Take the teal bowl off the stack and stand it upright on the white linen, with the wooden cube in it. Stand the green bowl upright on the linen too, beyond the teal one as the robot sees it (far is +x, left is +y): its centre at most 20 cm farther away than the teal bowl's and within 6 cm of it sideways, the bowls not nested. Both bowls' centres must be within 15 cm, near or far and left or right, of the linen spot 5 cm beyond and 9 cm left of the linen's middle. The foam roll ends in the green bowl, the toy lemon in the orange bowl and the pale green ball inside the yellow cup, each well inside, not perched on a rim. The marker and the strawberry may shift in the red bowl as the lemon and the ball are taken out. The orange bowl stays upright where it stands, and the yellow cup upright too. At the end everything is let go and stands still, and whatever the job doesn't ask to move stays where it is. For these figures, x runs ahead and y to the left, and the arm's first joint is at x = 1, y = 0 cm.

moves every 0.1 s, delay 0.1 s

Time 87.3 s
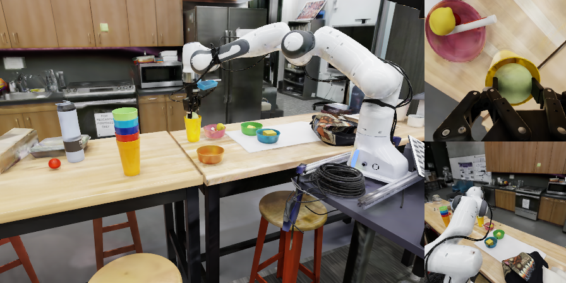C520 R472597592500600499454499411052e582515546

R502497500
R502497500
R502497500
R502498500
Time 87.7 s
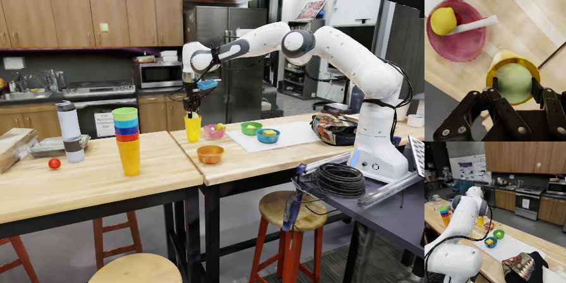C520 R472597593500600499454499411052e582514546

hold
hold
hold
hold
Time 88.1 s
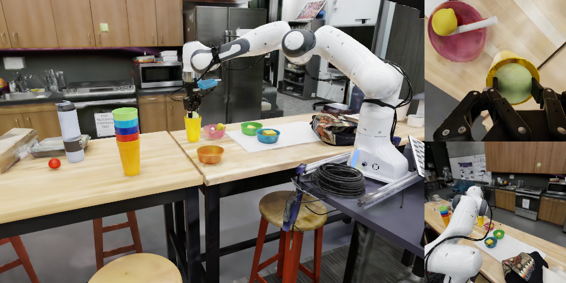C520 R472596592500600500455500411052e582514546

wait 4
R499499499
R499497499
R499497499
R499498499
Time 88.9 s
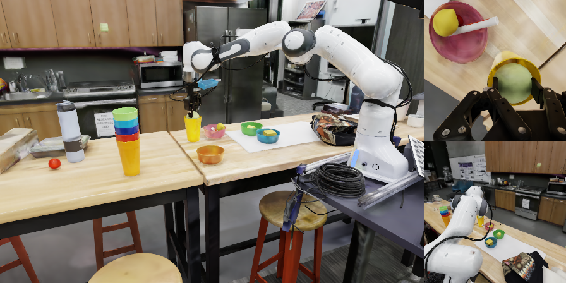C520 R472596593500600500454500411052e582513546

hold
hold
hold
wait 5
R500500499500500499522
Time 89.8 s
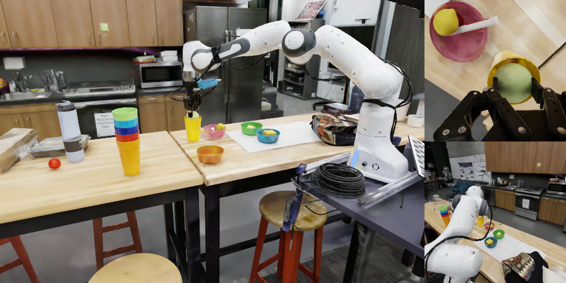C520 R472596593500600500454500411052e582513546

R500500499500500499522
R500500499500500499522
R499500500500500500514
R499499500500500500505
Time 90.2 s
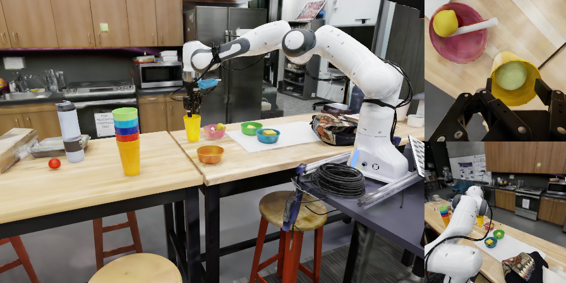C520 R473596592500600499454500411071e582513546

R499499501
R499489501
R499478501
R506470505502506498500
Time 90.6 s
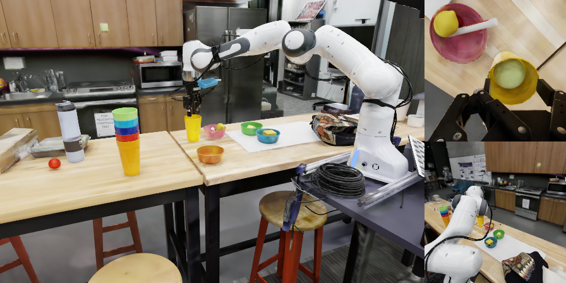C520 R473595592501600499454500411074e582513545

R514464509503512496500
R531476518507525492500
R546490526510535488500
R556510531512541485500
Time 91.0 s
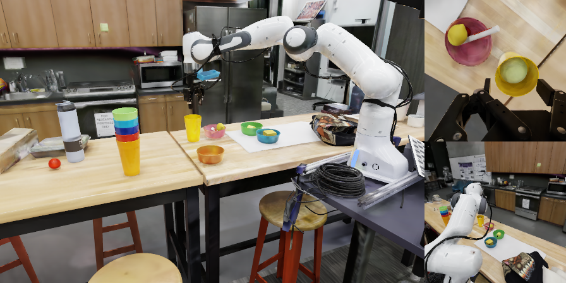C520 R477586595505600502441505420074e583510545

R562524531513544483500
R559532529512541484500
R554535526512538486500
R544533521510531488500
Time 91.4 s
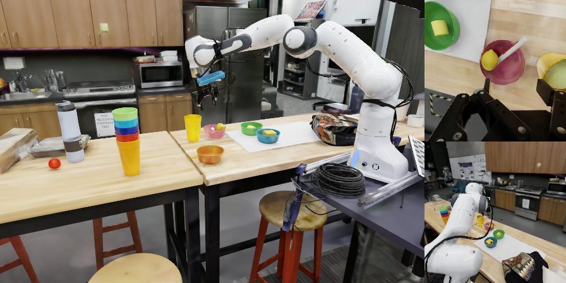C520 R493591605523597507415524454074e584509545

R537531518508526490500
R527526513506520492500
R519521510505515494500
R510514507504509497500
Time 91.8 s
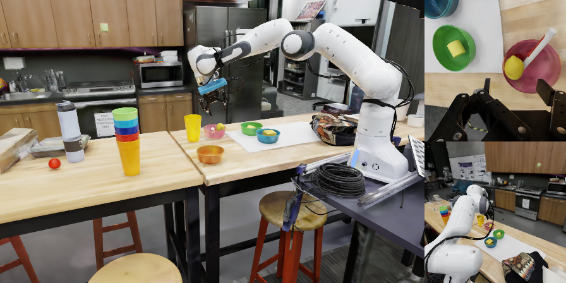C520 R504598610534594507409535478074e583512546

R503508504502504499500
R500505503
R499504503
R500504503
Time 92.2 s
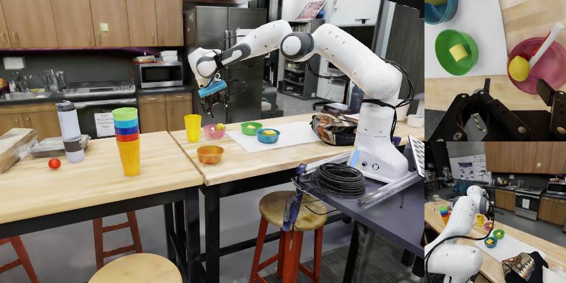C520 R506600611537593507408537486074e583513546

R500505503
R500505502
R499505501
R498504501
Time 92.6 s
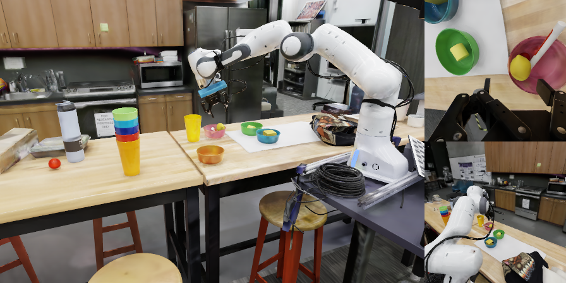C520 R507600611537593507408538487074e583513546

R498502501
R498501501
hold
hold
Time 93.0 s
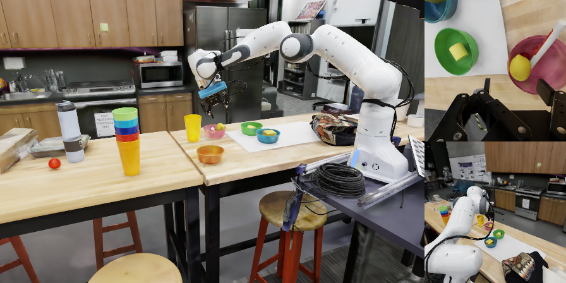C520 R507601612537592507408538487074e583514546

hold
hold
hold
hold
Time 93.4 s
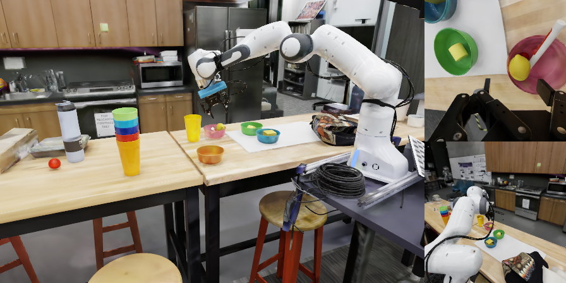C520 R507601611537593507408538487074e583514546

R500509501501498500484
R500518502503497501484
R501528502503497501488
R504533501503497500500
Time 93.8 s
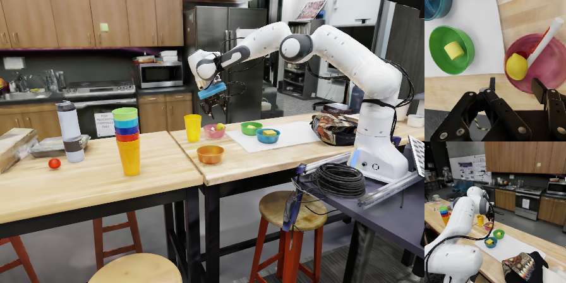C520 R505604612535593508408536486059e582515547

R506531500503498499500
R506527499503498498500
R506520499503499498500
R505516499503499498500
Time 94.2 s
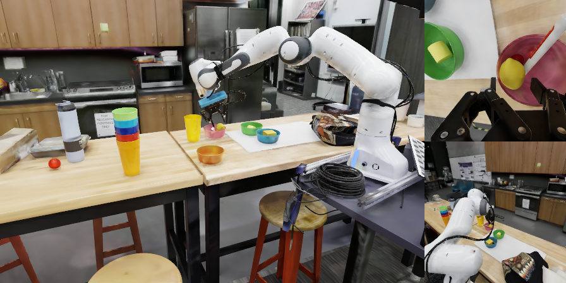C520 R505613612534594509408535484058e582517547

R505509500503500498500
R505504501503500498500
R505500501503500498500
R504499501503500499500
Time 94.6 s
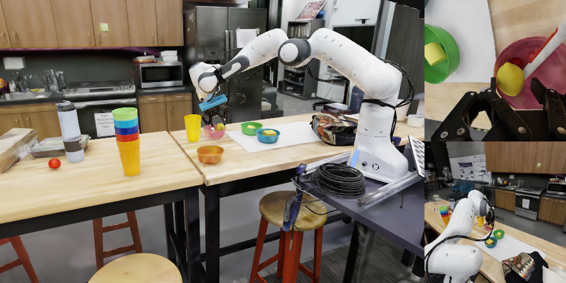C520 R505617612534594509408535484058e581518547

R504498501503500499500
R504499501503500499500
R505499499
R504498498
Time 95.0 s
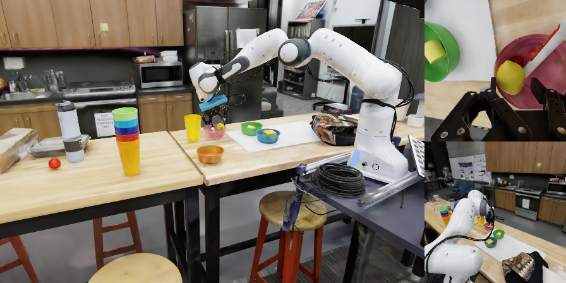C520 R506617613534593511408536484058e581518547

R503497497
R502495497
R501495498
R501497498
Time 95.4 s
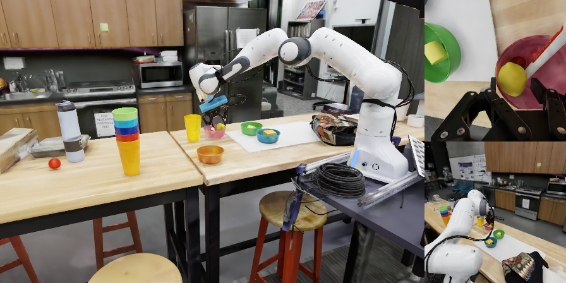C520 R506617613535593512408537485058e582517547

hold
hold
R500502500
R499502500
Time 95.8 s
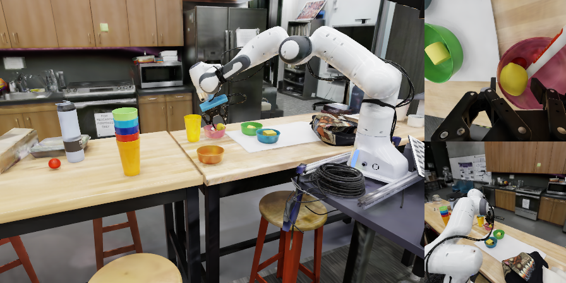C520 R507616612535593512408537485058e582516546

hold
hold
hold
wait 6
R499500501500500500460
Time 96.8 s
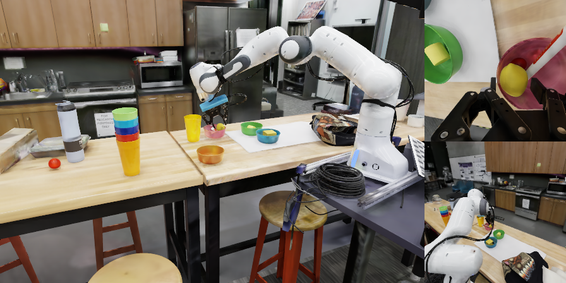C520 R507616612535593512408536485058e582516547

R499500501500500500460
R499500501500500500460
R499500501500500500460
R499501501500500499460
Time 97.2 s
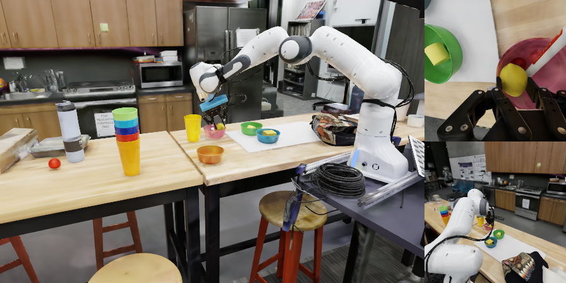C520 R507616612535593512408536485042e582516547

R499501501500500499460
R500501501500500499460
hold
R501489500
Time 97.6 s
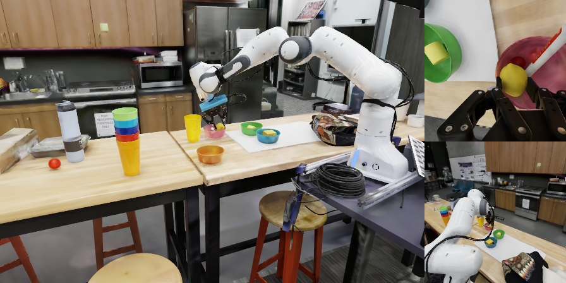C520 R506616612535593512408536485042e582516547

R501476499
R499459489499500501490
R498445478498499502490
R496452451497499505490
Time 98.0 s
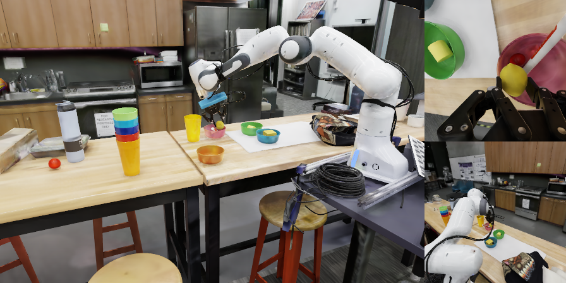C520 R505612612534593512408536485042e582514546

R497465427496499508490
R499481408495500510490
R503491400495500511490
R508495399495501511490
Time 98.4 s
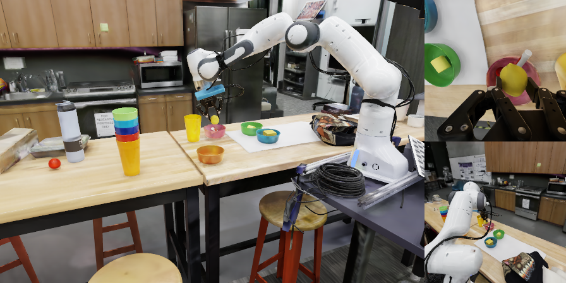C520 R498602596526596510405527483042e585502541

R512495401495501511490
R513494404495502511490
R513494406496502512490
R513493415496502511490
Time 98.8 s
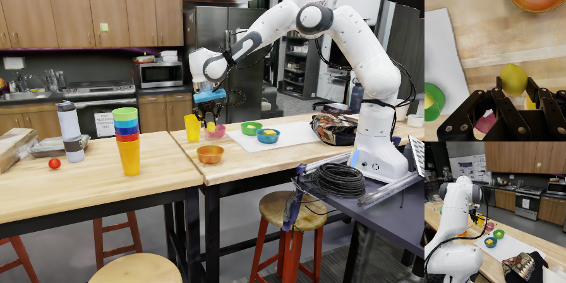C520 R494602567514599505403515480042e590490533

R514494423497502510490
R515494437497502509490
R515494448497502508490
R516495463498503506490
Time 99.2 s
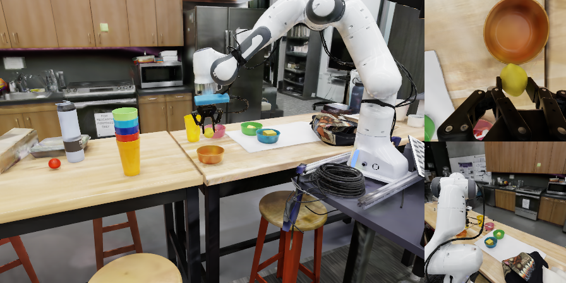C520 R492602545505600502402505479042e594482527

R516495474498503504490
R515496485499503503490
R514496491499503502490
R514496494499503501490
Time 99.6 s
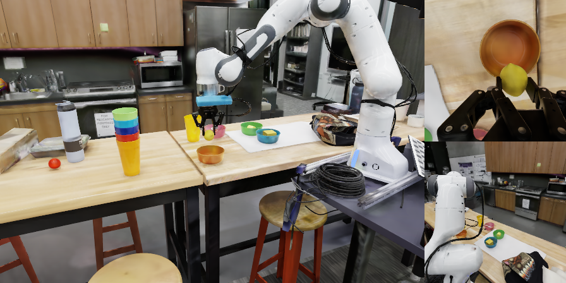C520 R492602538501600500402501479042e596480525

R514496495
R513496495
R513496495
R513497496
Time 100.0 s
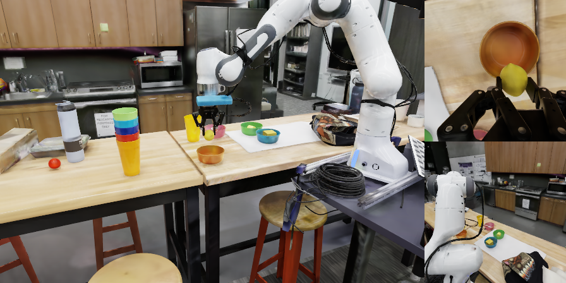C520 R492601537501600500402501480042e596479525

R513499498
R510502499
R506503499
R501503499
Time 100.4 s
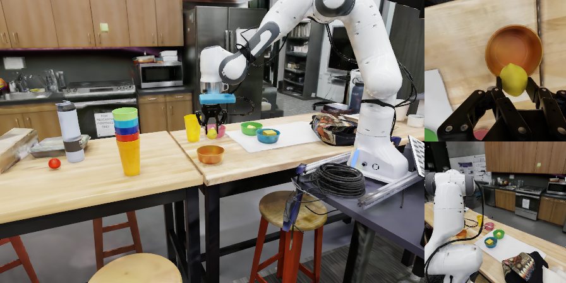C520 R496600537500600499402500482042e599477523

R498503499
R497501500
R497501500
R497501500
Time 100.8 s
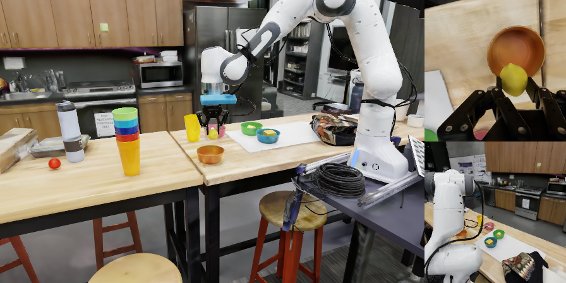C520 R497600536500600500402500482042e599477523

R497501501
R497501501
R497501501
R497501500
R497501500
R496510493
R495519486
R494532482
R494541481
R496541488
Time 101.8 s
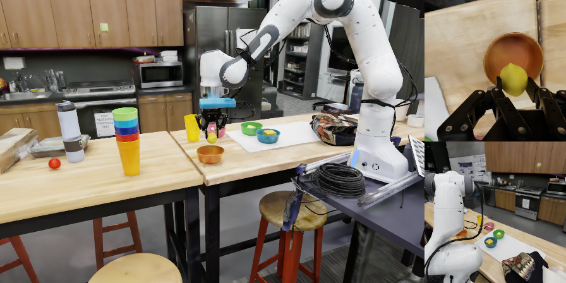C520 R495605532500600499402500482042e597478523

R498538496
R498530502
R498524505
R497514505
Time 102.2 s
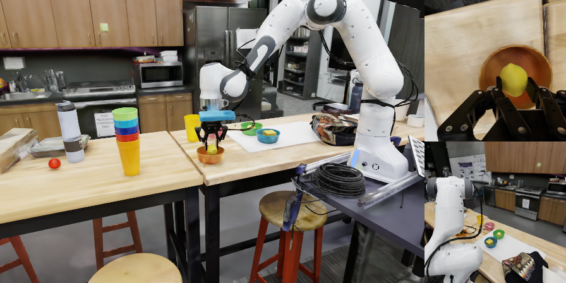C520 R495616529501600498402500482042e592483523

R497508504
R497503503
R497501503
R498501503
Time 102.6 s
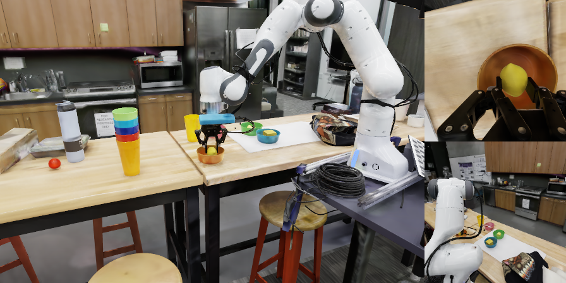C520 R495618529500600498402500483042e591484524

R499501503
R499502502
R499502501
hold
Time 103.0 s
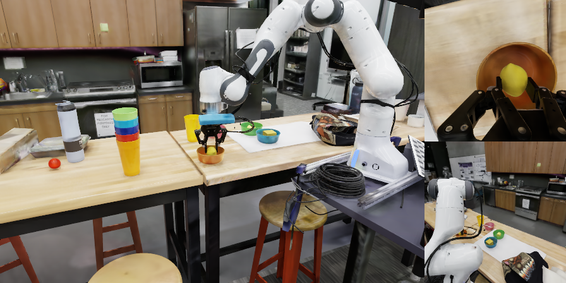C520 R495618530500600499402500482042e590485524

hold
hold
hold
R500499500500500500516
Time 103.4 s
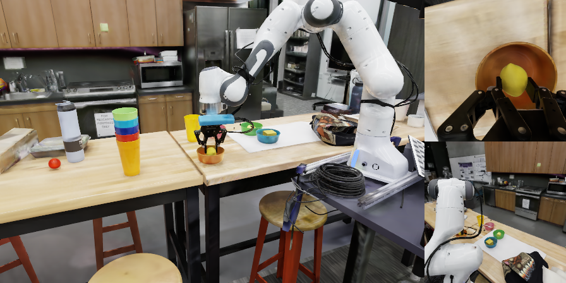C520 R495619530500600500402500482042e590485524

R501499500500500500516
R501488500500500500516
R501476500500500500509
R505455500
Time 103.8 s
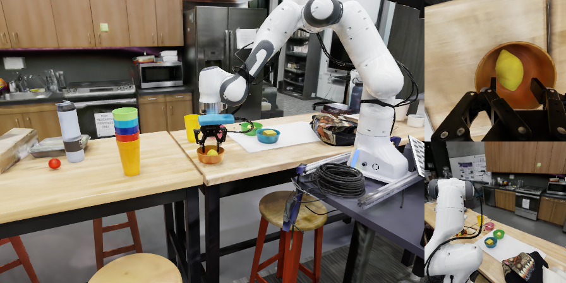C520 R494618530500600500402500482058e591484524

R511436500
R523426501
R533424501
R540435502498499498500
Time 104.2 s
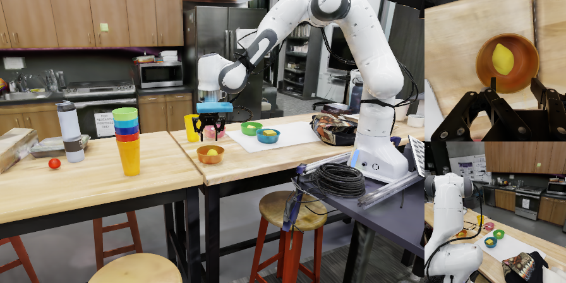C520 R493604532499600502401499483058e596479522

R544447502498498498500
R541462500497498498500
R536473497497498498500
R528484495497498498500
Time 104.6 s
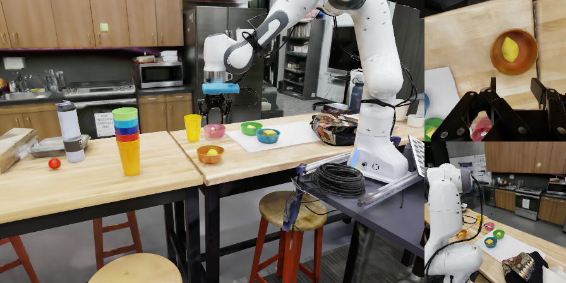C520 R499588535499600503401499483058e606471519

R522492493497498498500
R518497493497498498500
R517498493496498498500
R515498494496498499500
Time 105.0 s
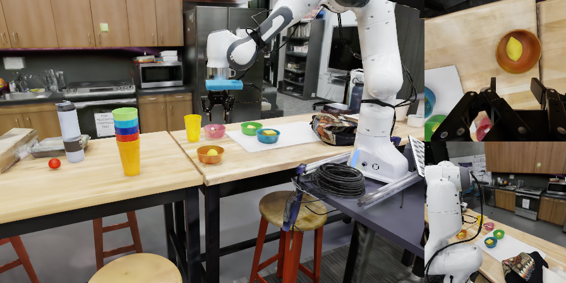C520 R502585535499600503401499483058e609469518

R515497494497498499500
R513496496
R510496497
R505497498
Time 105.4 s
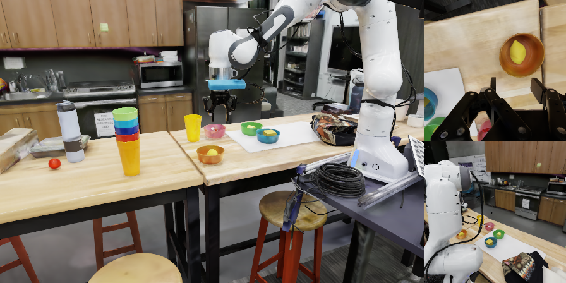C520 R505585534500600500402500482058e611468517

R502499499
hold
R498502500
R498501501
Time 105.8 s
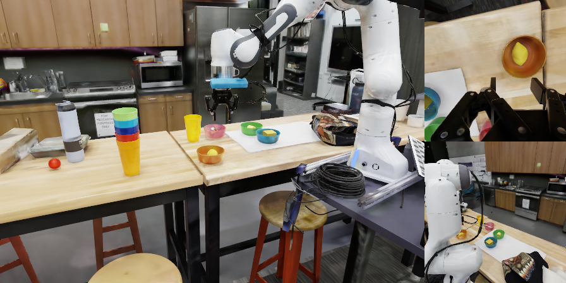C520 R506584533500600500402500481058e612467517

R497501501
R497501501
R497501500
R497501500
R497501500
R497501500
R497501500
R497501500
R497501500
R497501500
R497501500
R498501500
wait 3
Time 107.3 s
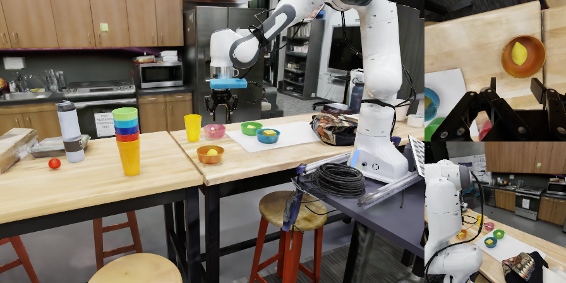C520 R506585533500600500402500482058e612467517

hold
hold
hold
hold
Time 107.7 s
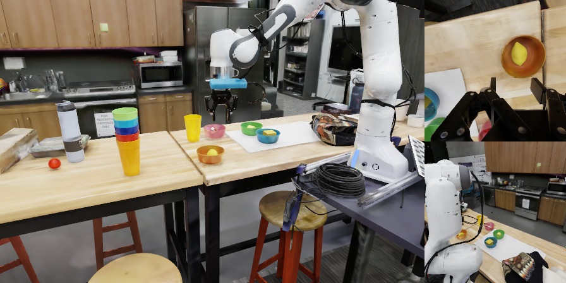C520 R505585533500600500402500482058e612467517

done
